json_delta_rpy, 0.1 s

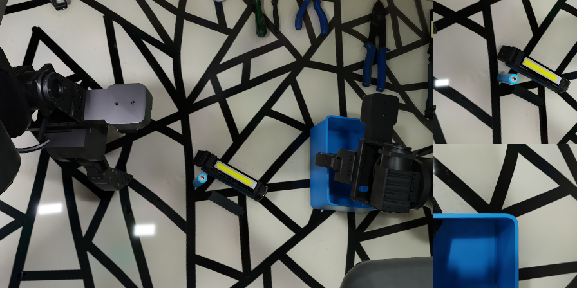R 305 -205 71, 30 -4 -95, -11 -99 0, 3. L 297 192 171, -3 -42 -90, -100 9 0, 70. Camera 150 204 853, 23 -22 -95, -5 -97 22

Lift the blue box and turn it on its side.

{"right": {"position": {"x": 0.8, "y": 0.1, "z": 2.3}, "rotation": {"roll": 0.0, "pitch": -0.3, "yaw": 0.0}, "grip": 0.00}}
